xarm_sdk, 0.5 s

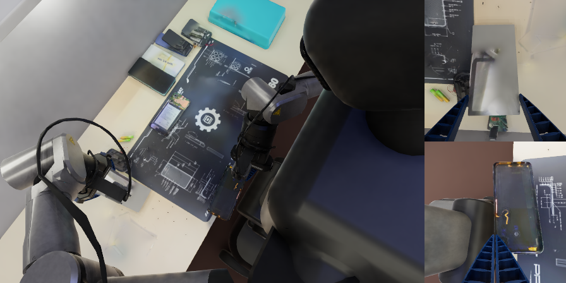R 105 25 51, -23 50 -84, 97 12 -19, 2. L 450 266 97, -4 -1 -100, -11 99 -1, 79. Camera 129 186 855, 15 -24 -96, -84 -54 0
right.set_servo_cartesian([105.2, 24.9, 51.5, -167.1, -30.8, 90.5])
right.set_gripper_position(15)
left.set_servo_cartesian([449.6, 266.5, 96.6, -179.7, -2.2, -173.8])
left.set_gripper_position(663)

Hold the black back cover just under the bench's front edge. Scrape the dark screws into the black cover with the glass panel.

right.set_servo_cartesian([70.7, 142.3, 61.1, -160.4, -30.3, 87.7])
right.set_gripper_position(0)
left.set_servo_cartesian([453.6, 273.6, 92.6, -179.8, -2.2, -176.0])
left.set_gripper_position(320)
